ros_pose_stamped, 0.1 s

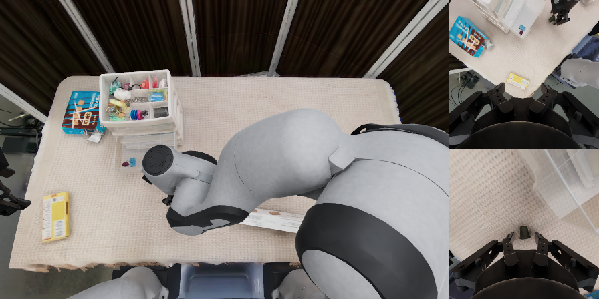R 309 132 32, -1 0 -100, 85 -53 -1, 49. L 256 457 305, -1 -1 -100, -77 -64 1, 85. Camera 153 -14 844, 35 1 -94, 1 -100 0
right_pose: {position: {x: 0.3085, y: 0.1315, z: 0.0319}, orientation: {x: -0.874, y: -0.485, z: 0.002, w: 0.002}}
right_gripper: {position: 0.0487}
left_pose: {position: {x: 0.2557, y: 0.4568, z: 0.3048}, orientation: {x: 0.906, y: -0.423, z: -0.002, w: 0.004}}
left_gripper: {position: 0.0849}

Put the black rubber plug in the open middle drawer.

right_pose: {position: {x: 0.3098, y: 0.1320, z: 0.0219}, orientation: {x: -0.874, y: -0.485, z: -0.002, w: 0.001}}
right_gripper: {position: 0.0448}
